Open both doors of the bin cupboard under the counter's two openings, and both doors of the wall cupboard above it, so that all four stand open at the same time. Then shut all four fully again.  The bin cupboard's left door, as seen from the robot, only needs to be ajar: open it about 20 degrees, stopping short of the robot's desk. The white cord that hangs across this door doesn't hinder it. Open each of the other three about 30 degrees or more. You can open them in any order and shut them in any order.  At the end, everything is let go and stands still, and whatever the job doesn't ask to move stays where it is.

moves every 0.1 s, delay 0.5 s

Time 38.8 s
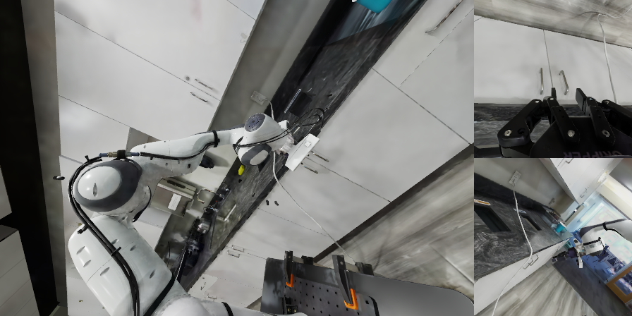C512 R470604400484589542402490484040e413465324

R512506510503500495500
R512506510503500496500
R510504509503500497500
R509502507503500497500
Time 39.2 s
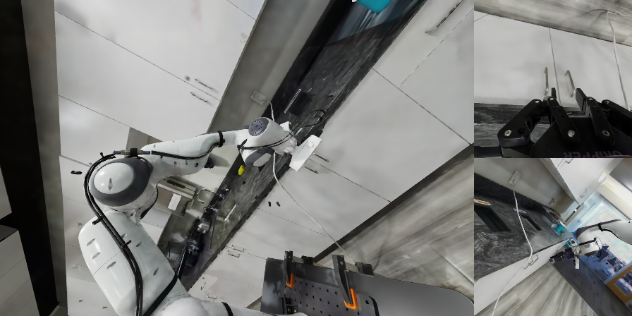C512 R472608403488589544401494484040e414468327

R509500506502501497500
R508498505502501498500
R507498505
R507498505
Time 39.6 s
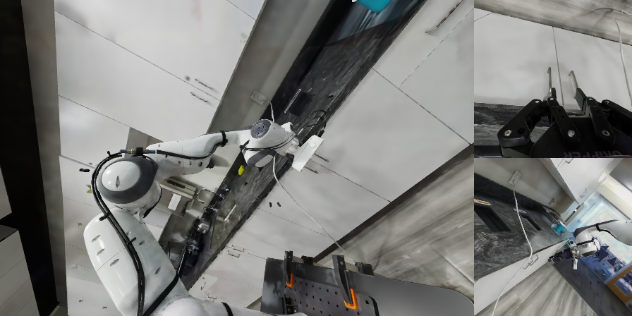C512 R473611404490589545401497484040e415470329

R506499504
R504500502
R502500501
hold
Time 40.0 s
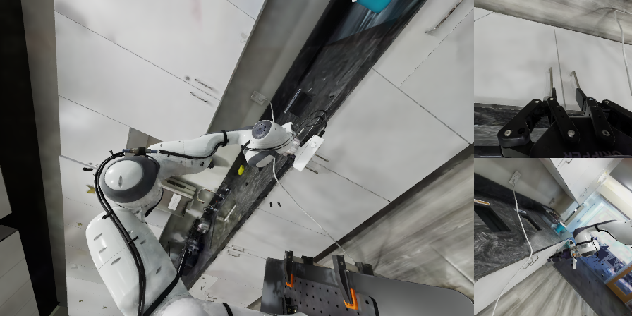C512 R474611405491589545401498484040e415471329

hold
hold
hold
R501509507
